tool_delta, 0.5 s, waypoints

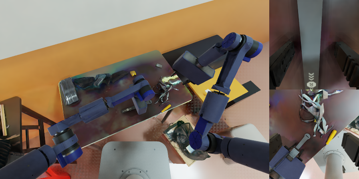R 225 540 371, -25 95 16, 82 30 -48, 67. L 16 735 301, 0 100 0, 35 0 -93, 43. Base. Head 0 60. Camera 751, 0 87 50, 100 0 0

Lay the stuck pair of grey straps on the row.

R500499500500500500500 L501496502501500500499 B500500500 E500499
